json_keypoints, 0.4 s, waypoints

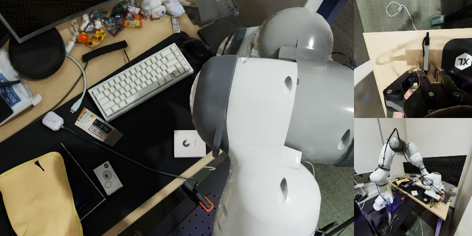R 259 -486 18, 0 0 -100, 16 99 0, 26. Camera 125 12 936, 25 -25 -93, -71 -71 0
{"arm": {"points": [258.8, -485.7, 137.6, 255.0, -508.5, 17.6, 262.3, -462.9, 17.6]}}

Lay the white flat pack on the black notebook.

{"arm": {"points": [257.3, -483.9, 137.8, 253.5, -507.2, 17.8, 260.9, -461.0, 17.8]}}
